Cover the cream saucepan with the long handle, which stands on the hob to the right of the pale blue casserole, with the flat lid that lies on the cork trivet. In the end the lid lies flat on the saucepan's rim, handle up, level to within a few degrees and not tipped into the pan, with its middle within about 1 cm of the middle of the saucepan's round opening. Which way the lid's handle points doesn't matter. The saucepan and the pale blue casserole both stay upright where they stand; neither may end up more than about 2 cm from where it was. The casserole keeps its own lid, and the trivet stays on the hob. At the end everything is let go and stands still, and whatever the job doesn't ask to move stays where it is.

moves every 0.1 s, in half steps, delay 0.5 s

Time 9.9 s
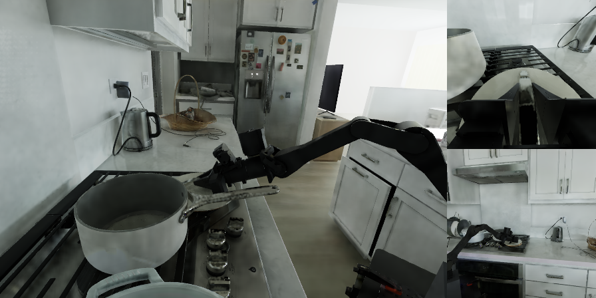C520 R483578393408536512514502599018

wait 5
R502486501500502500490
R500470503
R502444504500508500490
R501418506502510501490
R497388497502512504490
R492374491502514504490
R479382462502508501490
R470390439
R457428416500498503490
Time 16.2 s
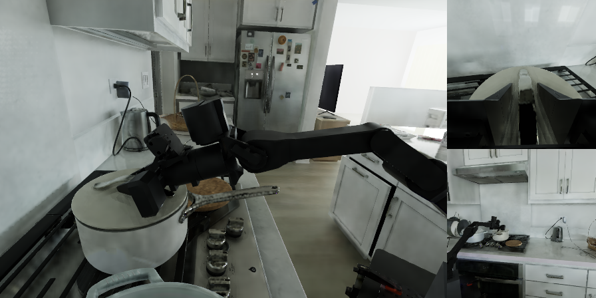C520 R455554345407535509510500599043

R524468499
R551446495
R572434491
R576446492
R570454493
R553472494
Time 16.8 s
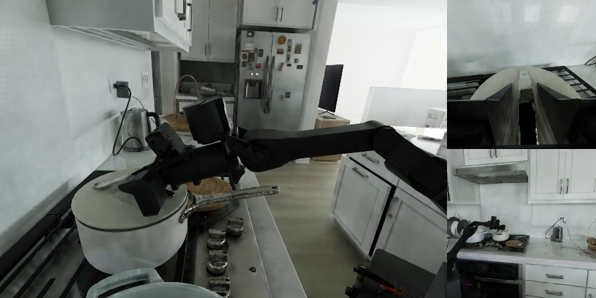C520 R458551345407535509510500599042

R538484495
R520492498
R506498499
hold
hold
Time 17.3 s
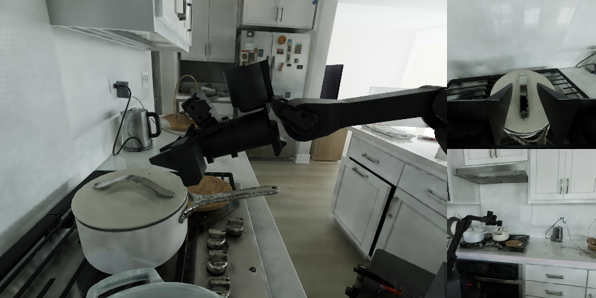C520 R474537343406534509510500599042

hold
hold
hold
hold
hold
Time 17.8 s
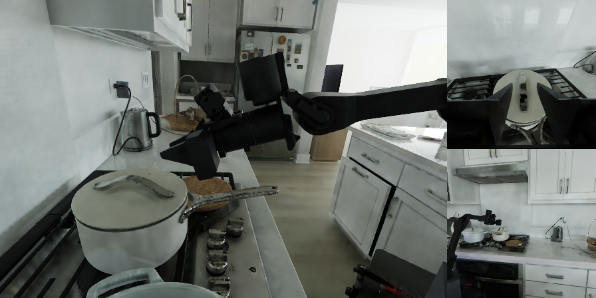C520 R476536343406534509510500599042

hold
hold
hold
hold
hold
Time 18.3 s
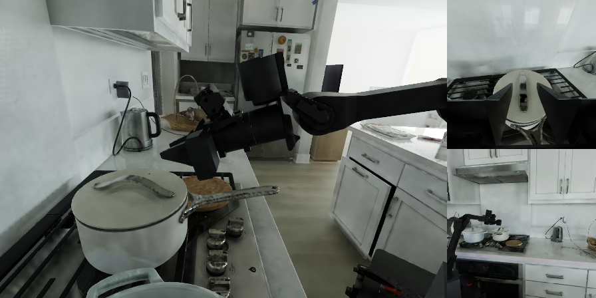C520 R476536343406534509510500599042

hold
hold
hold
hold
hold
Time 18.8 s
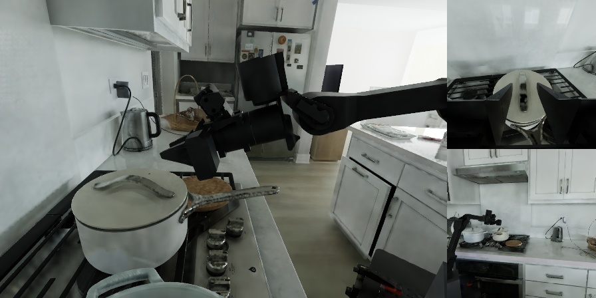C520 R476536343406534509510500599042

done
